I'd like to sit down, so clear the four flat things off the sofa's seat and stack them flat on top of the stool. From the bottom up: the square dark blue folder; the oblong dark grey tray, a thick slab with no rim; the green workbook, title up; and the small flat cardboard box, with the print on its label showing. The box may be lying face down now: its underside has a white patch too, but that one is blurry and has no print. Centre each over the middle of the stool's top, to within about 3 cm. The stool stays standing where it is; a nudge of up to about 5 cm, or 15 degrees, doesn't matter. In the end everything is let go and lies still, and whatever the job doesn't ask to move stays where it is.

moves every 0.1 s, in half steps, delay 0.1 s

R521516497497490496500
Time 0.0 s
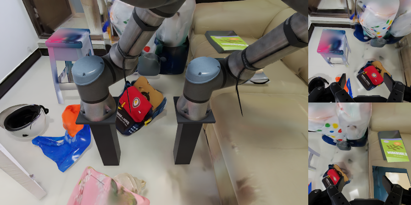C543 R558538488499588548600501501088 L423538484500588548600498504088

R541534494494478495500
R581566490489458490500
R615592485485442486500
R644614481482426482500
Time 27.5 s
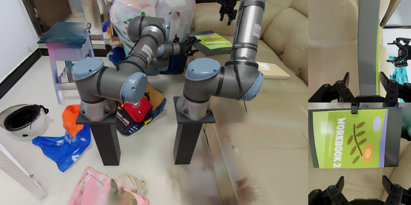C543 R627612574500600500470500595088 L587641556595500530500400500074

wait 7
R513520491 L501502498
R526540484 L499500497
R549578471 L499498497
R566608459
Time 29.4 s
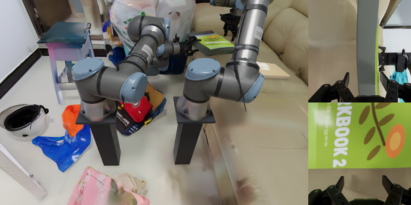C543 R640638566500600500470500595088 L587641556595500530500400500074

R467514490
R463504490
R463498490
R464496491
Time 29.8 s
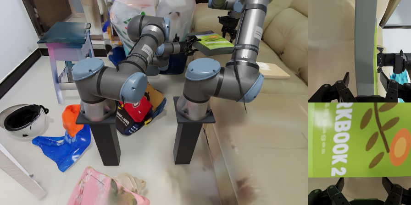C543 R636641565500600500470500595088 L587640556595500530500400500074

R472496493
R480496494
R494474499
R503454504
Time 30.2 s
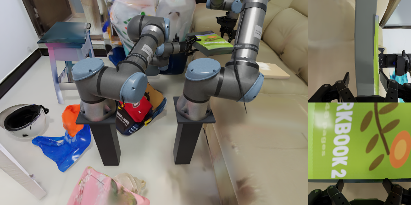C543 R633641564500600500470500595088 L587640556595500530500400500074

R496416500
R486384497
R474360494
R464348491
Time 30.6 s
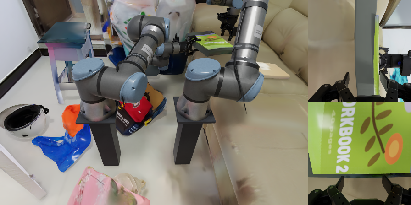C543 R633634563500600500470500595088 L587640556595500530500400500074

R466364492
R470384494
R478418495
R486448497
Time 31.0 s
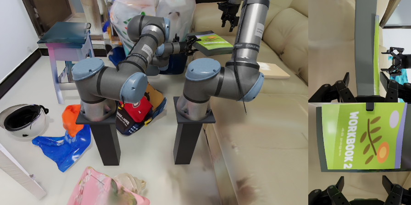C543 R629618562500600500470500595088 L587640556595500530500400500074

R492468498
R496482500
R497488501
R497492501
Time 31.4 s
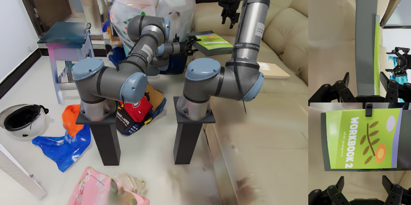C543 R628614562500600500470500595088 L587641556595500530500400500074

R497494501
R499496502
hold
hold
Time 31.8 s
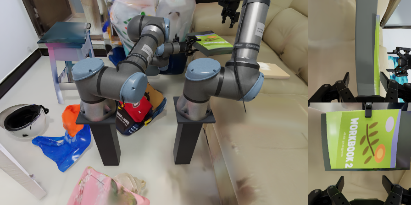C543 R628613562500600500470500595088 L587641556595500530500400500074

hold
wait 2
L500502500500500500460
L500502500500500500460
L500502500500500500460
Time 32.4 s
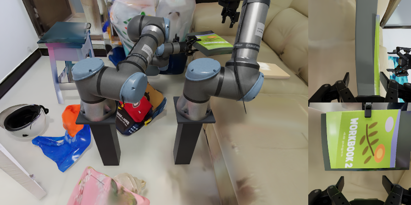C543 R628612562500600500470500595088 L587641556595500530500400500074

hold
L500500500500500500460
L500500500500500500460
L501478498500500500460
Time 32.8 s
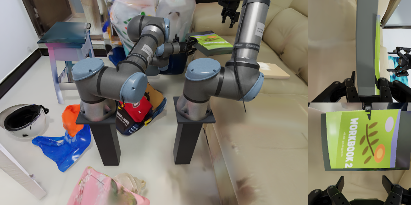C543 R628613562500600500470500595088 L587641556595500530500400500047

L499456497500500500460
L499430488500500500460
L500406482
L501406480
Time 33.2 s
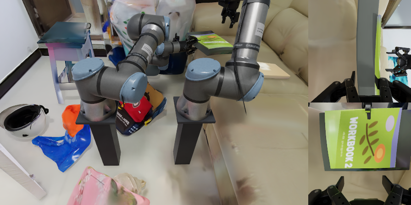C543 R628613562500600500470500595088 L587638555595500530500400501047

L502414479
L502436483
L501454489
L501470494
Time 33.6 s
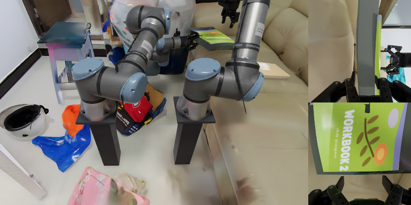C543 R628613562500600500470500595088 L587629553595501530500400501047

L499478497
L501482498
L500486500
L500488500
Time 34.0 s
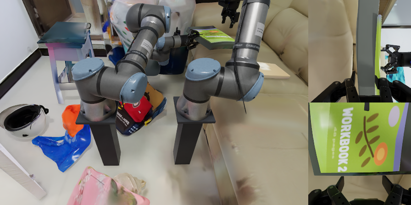C543 R628613562500600500470500595088 L587627553595500530500400501047

L500490500
L500494500
hold
hold
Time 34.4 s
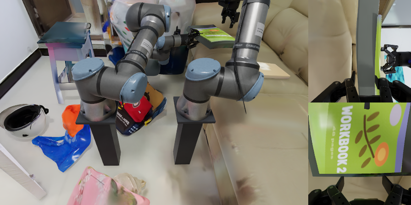C543 R628613562500600500470500595088 L587626553595500530500400500047

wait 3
R517502480498502499500 L491500482
R533506461 L480496465501498498490
R567510422500506500500 L463494432501494498490
R594514391500508500500 L448492408502492496490
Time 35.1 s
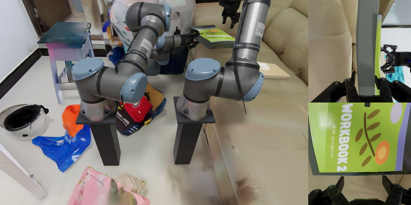C543 R629613560500600500471500596088 L586626551595500530500400500047

R617518362500510500500 L427490380500490496490
R631522344500510500500 L410488360500488496490
R638524335499510502500 L389486352501484494490
R643528330499510502500 L372482350502482492490
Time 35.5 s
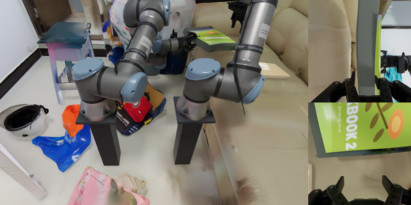C543 R642615546500600500474500597088 L579625538594498534498400500047

R644530328500510500500 L354478358503480490490
R644532328500512500500 L341476367501478489490
R644534327500512500500 L329474382501474489490
R644536327500512500500 L321472393503472490490
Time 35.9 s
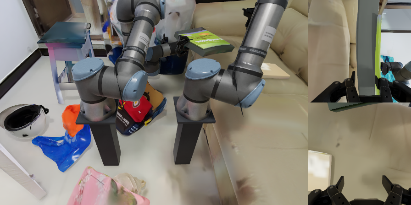C543 R660619525500600499479501598088 L562623520591495541495400499047

R644538328500510500500 L313470409503470490490
R642540328500510500500 L308468423504468493490
R634540339500510500500 L302468439503466495490
R625542348500510500500 L299468454503462495490
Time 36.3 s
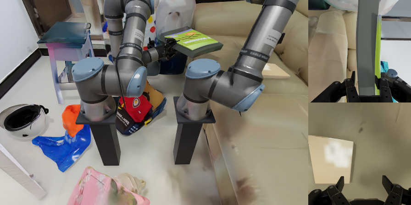C543 R677623505500600500483500599088 L539620509585490552491400497047

R607538368499508502500 L294468472502460496490
R594534386499508502500 L293468487501456498490
R572528411 L292472502499456497490
R556520434 L291474513498454499490
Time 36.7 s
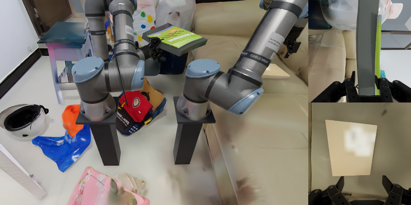C543 R691627488500600499487501599088 L515615505575488565490401494047

R535514457 L291476522498454499490
R522510475 L291476526498454499490
R512506486 L291478531498452499490
R505504494 L290478534500452500490
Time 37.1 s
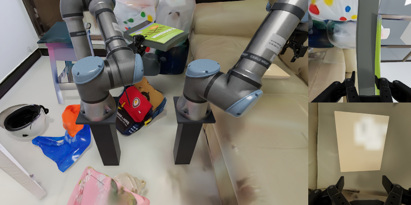C543 R696629482500600499488501599088 L490612508562488578491401492047

R504504497 L290480534500452500490
L288482533500452500490
L287484531500454500490
L286486528500454500490
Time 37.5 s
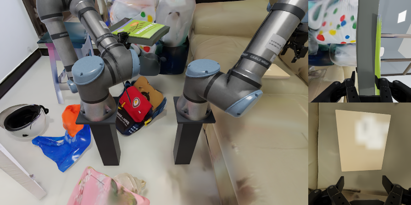C543 R697629481499600499488501599088 L465610512545488588493401490047

L285490525498456499490
L284494523498458499490
L284496518498460499490
L283498515500460500490
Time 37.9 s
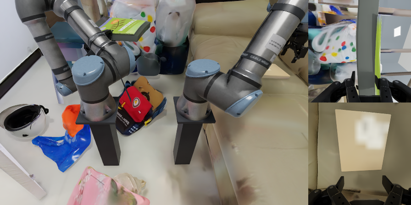C543 R697630481499600499488501599088 L439608516528489595495401490047

L283498511500462500490
L284500509500462500490
L283500506500464500490
L283500504500466500490
